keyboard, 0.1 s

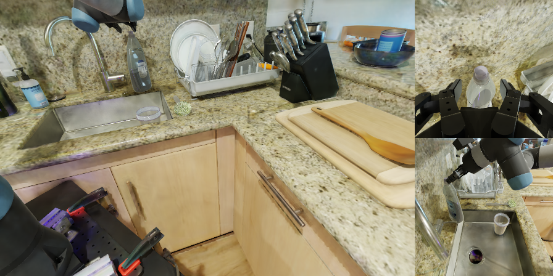R -359 64 1014, 3 62 79, 100 0 -3, 55. Camera 509, -3 54 84, 100 6 0

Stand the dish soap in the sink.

> f4 w5 x1
